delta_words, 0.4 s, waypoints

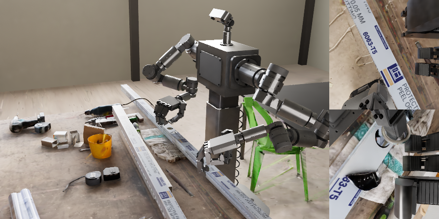R 13 777 1906, -8 97 -23, 90 17 40, 8, tips -62 -81 123, -60 -94 118, -35 -109 116, -6 -90 63. L 223 761 1400, 25 96 15, -88 29 -38, 71, tips -58 72 136, -71 150 129, -51 179 130, -11 105 32. Camera 861, 0 34 94, 100 0 0

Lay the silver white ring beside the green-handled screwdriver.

R left 6 up 1 away 11 cw 1 open 1i500500500m500500500r500500500 L right 0 open 2t500501500i500500500m500499500r500500501
